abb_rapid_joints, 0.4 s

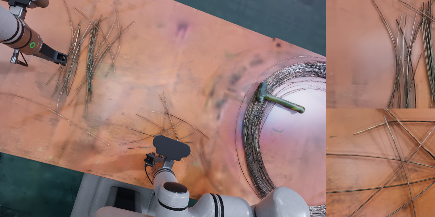R joints 50 118 -153 -99 -141 -90 282, 172 -41 11, 7 0 -100, -8 -100 0, 18. L joints -51 -69 140 51 81 71 -189, 382 329 92, 1 -12 -99, 4 -99 12, 12. Camera 295 80 709, 7 -14 -99, 28 -95 15
T_ROB_R: MoveAbsJ [50.4,117.5,-152.5,-98.8,-141.0,-89.7,281.6], vmax, fine, tool0;
T_ROB_R: g_MoveTo 18.1;
T_ROB_L: MoveAbsJ [-50.7,-69.2,139.6,51.3,80.9,70.7,-188.8], vmax, fine, tool0;
T_ROB_L: g_MoveTo 12.4;

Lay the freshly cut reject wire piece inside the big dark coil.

T_ROB_R: MoveAbsJ [50.1,117.0,-152.4,-97.9,-140.4,-88.6,281.0], vmax, fine, tool0;
T_ROB_R: g_MoveTo 5.9;
T_ROB_L: g_MoveTo 13.1;
